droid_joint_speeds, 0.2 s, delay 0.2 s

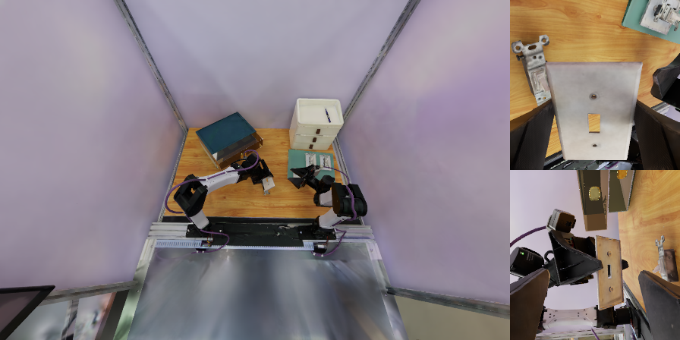R joints -5 92 12 76 -52 90, 292 -176 141, 68 73 -5, -7 0 -100, 85. L joints -44 96 64 -16 7 -65, 281 -32 114, 40 -54 -74, 19 -74 64, 69. Camera -158 25 954, 50 1 -86, 2 -100 0

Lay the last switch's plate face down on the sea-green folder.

[0.00, -0.06, 0.02, -0.11, -0.03, -0.05, 0.00, 0.03, 0.37, -0.30, 1.40, 0.24, -0.39, 0.34]
